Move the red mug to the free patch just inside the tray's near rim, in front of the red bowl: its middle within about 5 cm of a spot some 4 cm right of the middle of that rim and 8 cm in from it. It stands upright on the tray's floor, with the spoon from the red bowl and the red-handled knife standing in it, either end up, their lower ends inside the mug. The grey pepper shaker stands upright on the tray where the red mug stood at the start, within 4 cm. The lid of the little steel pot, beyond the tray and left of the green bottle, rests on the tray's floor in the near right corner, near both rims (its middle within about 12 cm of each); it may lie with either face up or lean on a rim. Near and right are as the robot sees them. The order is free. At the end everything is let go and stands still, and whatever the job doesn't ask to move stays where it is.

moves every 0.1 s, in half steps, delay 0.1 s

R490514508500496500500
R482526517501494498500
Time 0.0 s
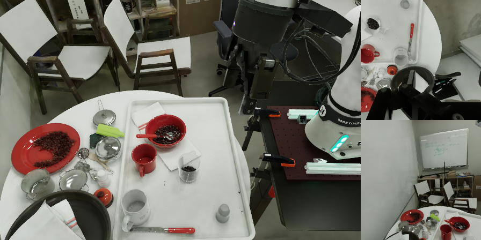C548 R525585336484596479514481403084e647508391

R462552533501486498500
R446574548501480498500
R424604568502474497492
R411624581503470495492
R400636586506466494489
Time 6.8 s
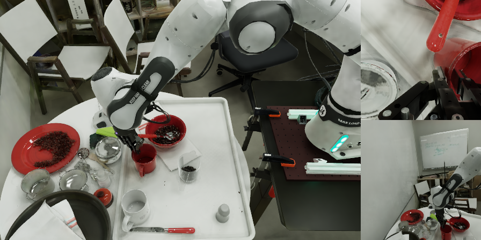C548 R460708396518598489582479446010e540568392

R503500499500500500493
R503500499500500500492
R503500499500500500493
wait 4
R503470499
R503440499
R503388499
R507340500
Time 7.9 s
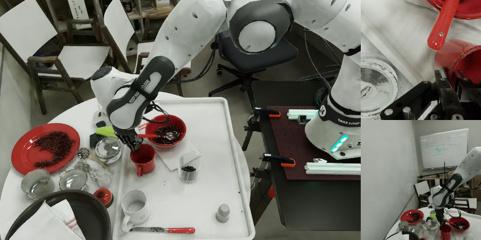C548 R459706396517598489582480446008e541566392

R541314507
R577306516
R637350535502500494493
R681398551503498492493
R710442560503498492493
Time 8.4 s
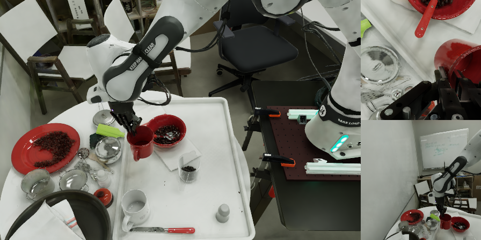C548 R462681397515598487582481446008e549547393

R720468564
R719476561
R712472559
R704472556
R698472555
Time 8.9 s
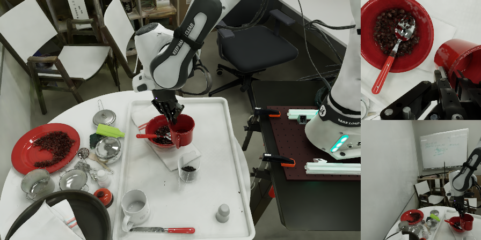C548 R497679409518598488581478445008e562529397

R674502547
R651532542
R602570527
R560598514
R520608506
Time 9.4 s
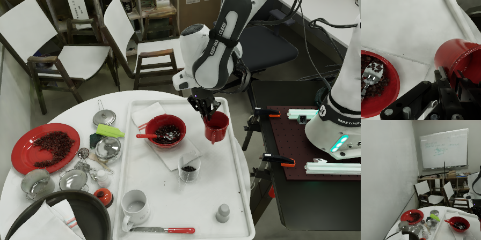C548 R526686417518598489581479445008e569523401

R501612503
R491596504
R482580505
R479560508
R479544508
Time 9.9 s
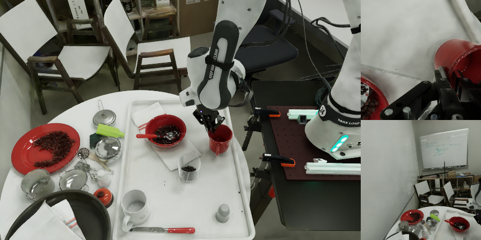C548 R530703416518598489581479446008e558534405

R480526509
R483514508
R483506508
R484502506
R484500506
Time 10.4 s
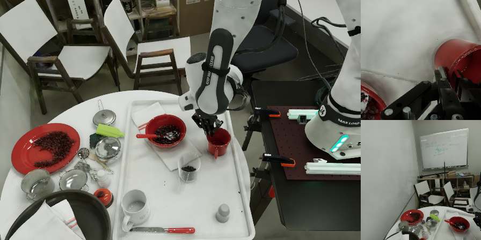C548 R529707417518598489581479446008e555539407

R487500506
R490500505
R495502504
R499502502
R501500498
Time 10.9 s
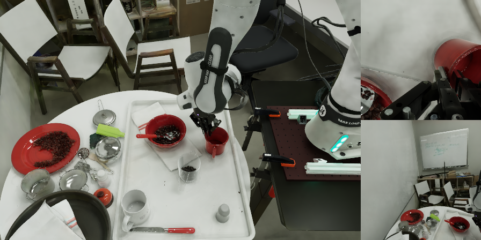C548 R527707418517598489582480446008e555539407

R502500497
R502498497
R502498497
hold
hold
hold
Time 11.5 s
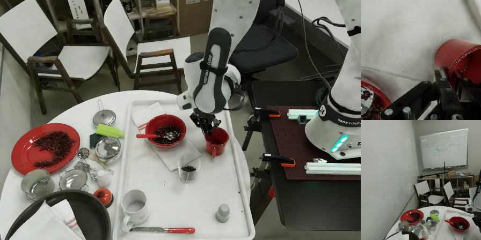C548 R527708418517598489582479446008e555539407

hold
R500498500500500500528
R500498500500500500528
R500498500500500500527
R500498500500500500518
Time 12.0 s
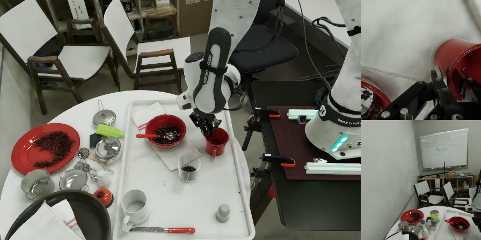C548 R527708417518598489582479446022e555539407

R500498500500500500509
hold
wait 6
R496466502
R490434505
R491390480
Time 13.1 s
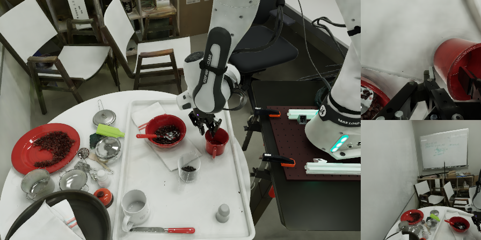C548 R527707417518598488582479446036e556538406

R497356456504502500500
R513370402513520499507
R526396355520536494507
R536440324527552491514
R538474313531560492509
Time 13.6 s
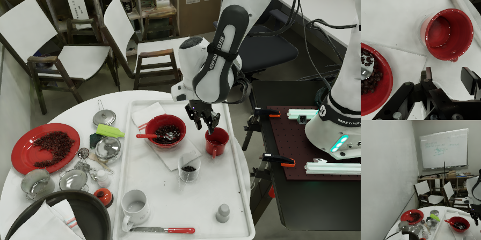C548 R524688404518598489575480437044e566525395

R537496319534566491515
R530506330533568493508
R522508346532568494513
R516508359530564493507
R507512377527554496509
